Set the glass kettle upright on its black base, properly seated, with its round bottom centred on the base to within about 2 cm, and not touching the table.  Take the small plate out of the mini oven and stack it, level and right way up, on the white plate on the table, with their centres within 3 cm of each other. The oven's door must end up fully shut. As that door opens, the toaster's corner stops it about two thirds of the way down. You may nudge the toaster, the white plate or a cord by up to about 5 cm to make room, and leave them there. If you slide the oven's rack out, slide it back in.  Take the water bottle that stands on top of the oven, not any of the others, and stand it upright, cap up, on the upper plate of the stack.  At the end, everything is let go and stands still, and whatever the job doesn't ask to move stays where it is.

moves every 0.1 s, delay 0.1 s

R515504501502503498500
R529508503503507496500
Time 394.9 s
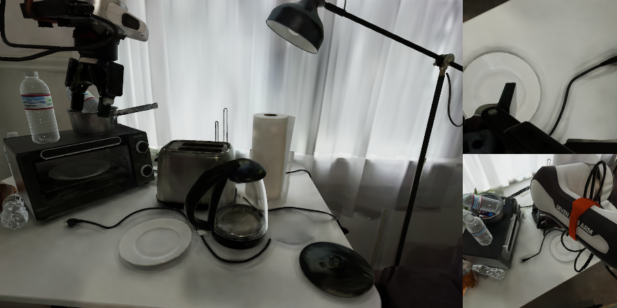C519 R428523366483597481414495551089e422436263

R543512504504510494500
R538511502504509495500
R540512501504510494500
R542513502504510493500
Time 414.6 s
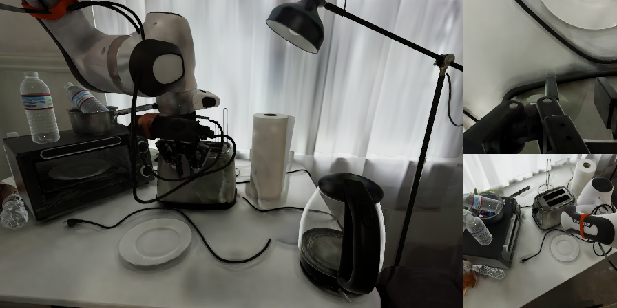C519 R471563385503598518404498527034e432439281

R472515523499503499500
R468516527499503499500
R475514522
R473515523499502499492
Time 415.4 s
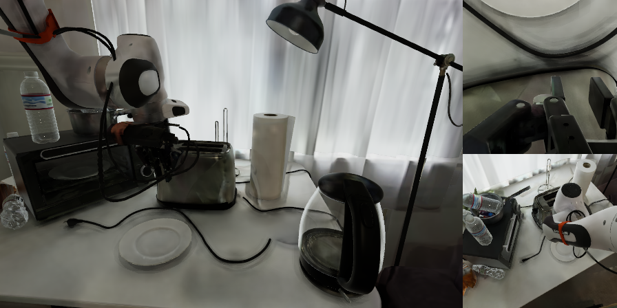C519 R453570397504598517404499529026e432442291

R490509528
R496507524
R499506523
R501505522
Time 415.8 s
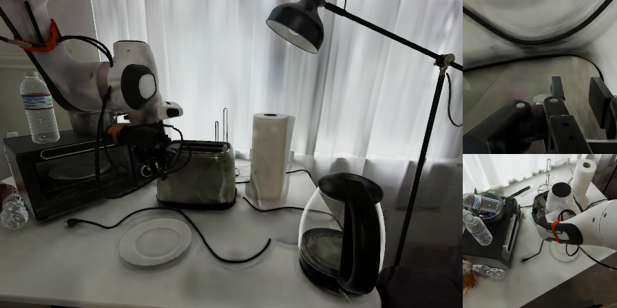C519 R449572404505598518404499529026e433444296

R501504521498502500500
R501504520497502500500
R501501523
R501500522
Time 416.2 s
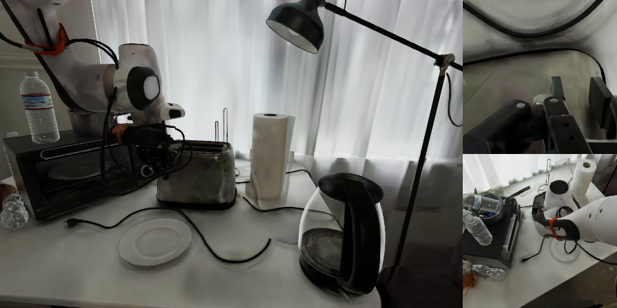C519 R450573407504599516404499529026e434446299

R501499523
R501499523
R502499524
R502499525
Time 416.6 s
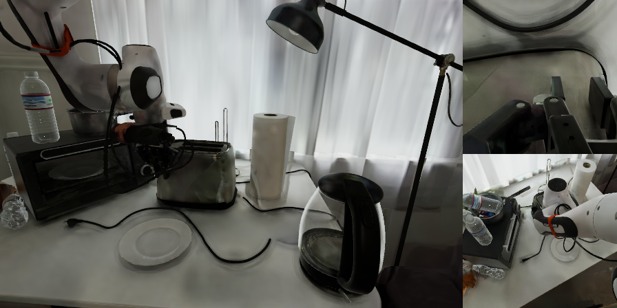C519 R450574409504599515404499529026e435447301

R502499524
R502499521
R503499519
R503498516
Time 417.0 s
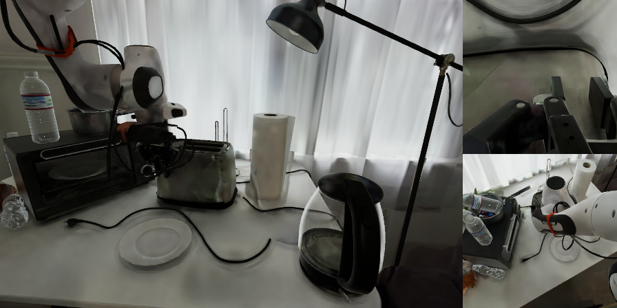C519 R449574411503599515404499529026e435448303

R503498515
R503498515
R503499514
R503499513
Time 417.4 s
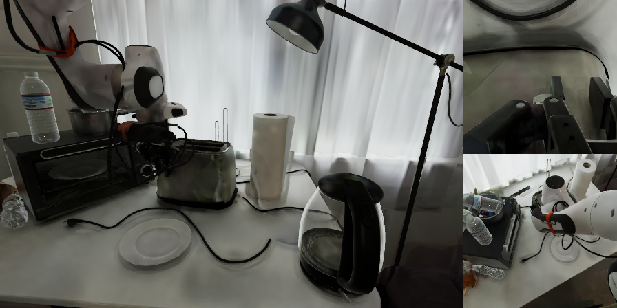C519 R449574412504599515404499529026e435448303

R503500509
R503500506
R503499504
R503499504
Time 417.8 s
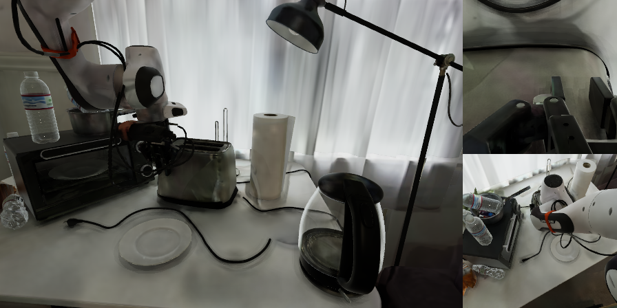C519 R449574414504599516405499530026e435449304

R503499504
R503499504
R503499504
R503499504
R503499504
R503499504
R503499504
R503499504
R503500503
R503500502
R502501501
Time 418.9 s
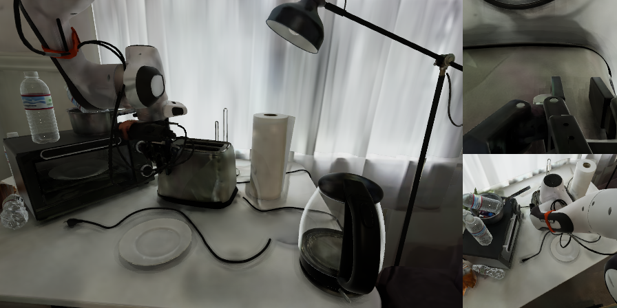C519 R450573415505599516405500531026e435449305

hold
hold
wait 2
R490489491500502501500
R480478483500504502500
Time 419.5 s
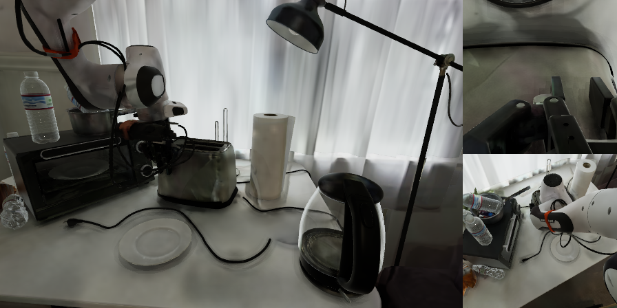C519 R450573415505599516405500531026e435449305

R462464479499508505500
R446453474498511508500
R435448469496513510500
R449463467495510508500
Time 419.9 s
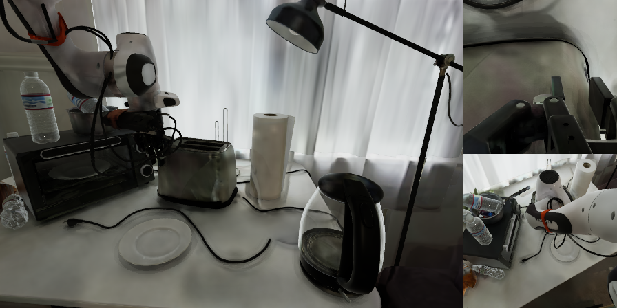C519 R442565416502598517408495539026e432446301

R451466464494510509500
R450468463494512510500
R443465461493513511500
R441468464493512510500
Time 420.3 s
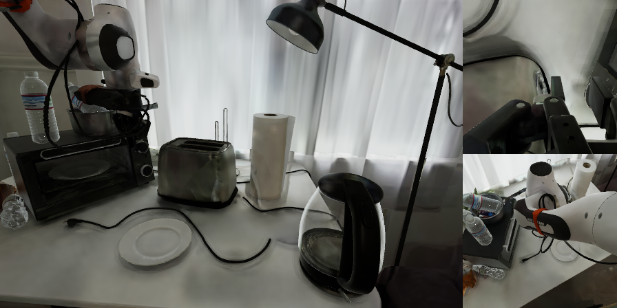C519 R427552414496599516414489550026e428443293

R442472467494510509500
R449480471494509508500
R462489473494506506500
R469499477495504505500
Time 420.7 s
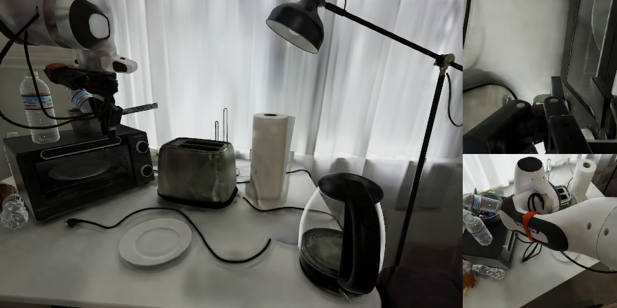C519 R412543411491598515421483559026e425440288

R472505481495502504500
R473508482495501503500
R475509484495501503500
R477510485495501503500
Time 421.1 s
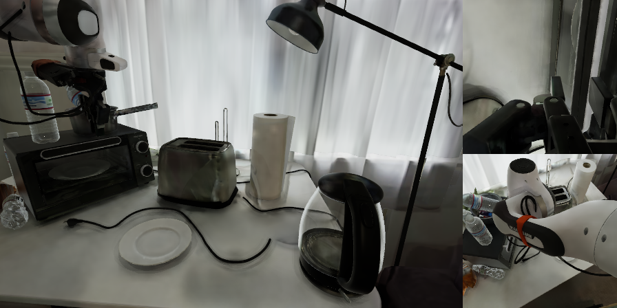C519 R405542410489598515424482562026e424440287

R481510486496500503500
R483509487496500502500
R484509487496500502500
R484508488496500502500
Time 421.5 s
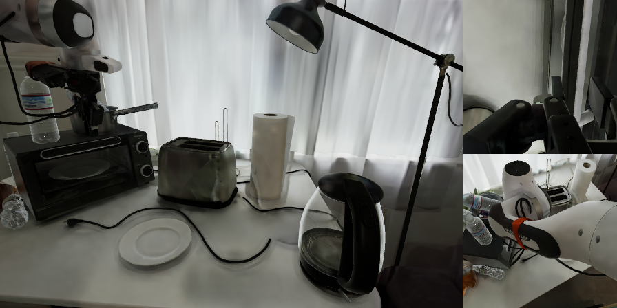C519 R401543410488598514425482563026e423441289

R484509487496500502500
R487508487497499502500
R490508486497499501500
R493507486497499501500
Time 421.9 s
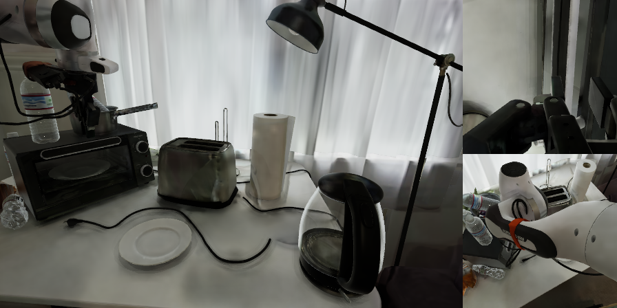C519 R399543411488598513425482564026e423441290

R494506485497499501500
R494506485497499501500
R494506485497499501500
R495506485497499501500
R497505487
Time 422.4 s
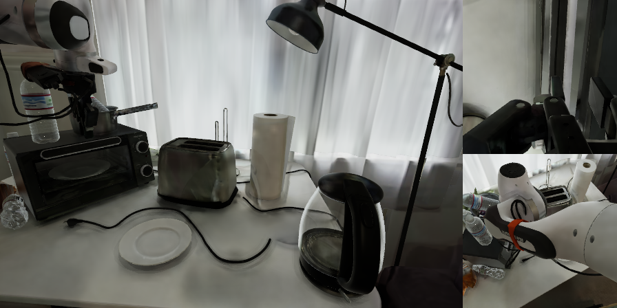C519 R397544410487598513425482563026e423441290

R500503489
R501500492
R502498495
R502496497
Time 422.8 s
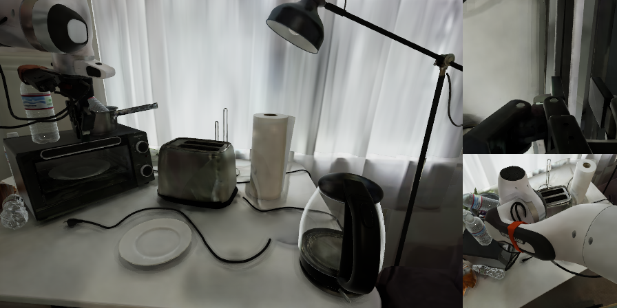C519 R396546408487599511425483564026e423441290

R502496498
R501498499
hold
hold
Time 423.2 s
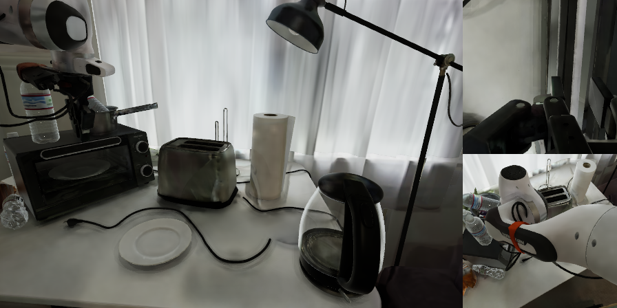C519 R397545407487599511425483564026e423441288

hold
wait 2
R499509502
R498517503
R497524504
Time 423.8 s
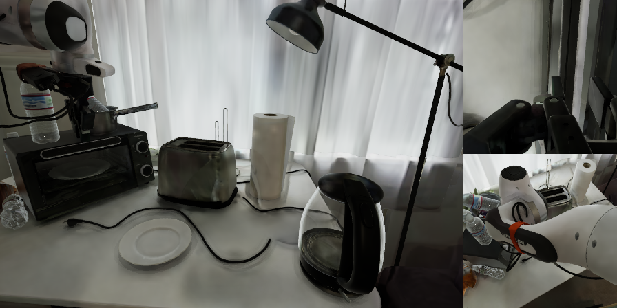C519 R397545406487599510425483563026e423441289

R496529507
R497523509
R498516509
R499509508
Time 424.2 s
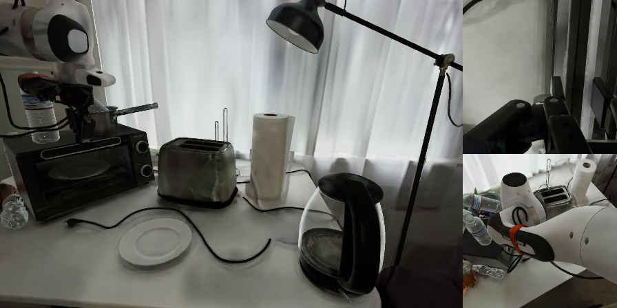C519 R396551406486599509425484564026e423441291

R499505508
R504504504
R508505499
R520507488
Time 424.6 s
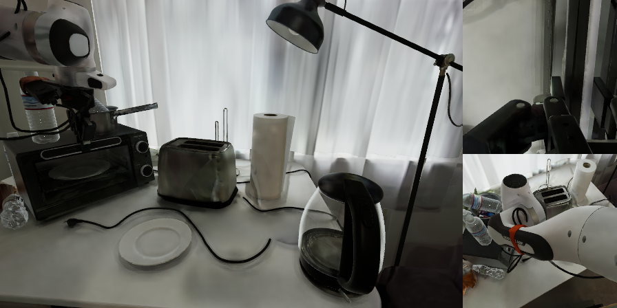C519 R396552407486599510425483564026e423442291

R531508480
R528505481
R532507478502500501500
R534509478504500503500
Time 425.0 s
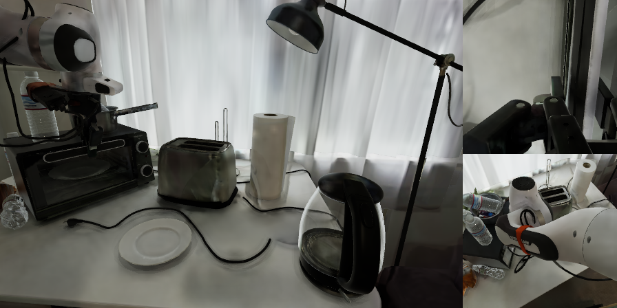C519 R403555403486599510424483563026e424441290

R529508481504500503500
R532512481507501507500
R533515481511501511500
R527512484510501510500
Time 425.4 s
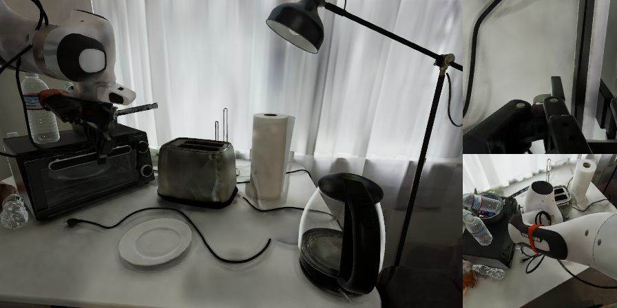C519 R411559399480597514426475562026e425440286

R530517483511500510500
R529519484512500512500
R522515487510500509500
R525520488511500510500
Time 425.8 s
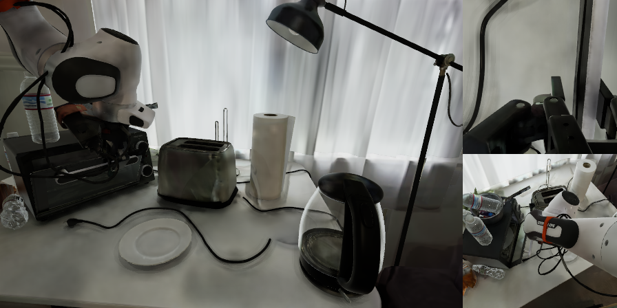C519 R419565395467591525430459559026e426439285

R524525491513500512500
R519522495510500510500
R519529495511500511500
R515533495512499513500
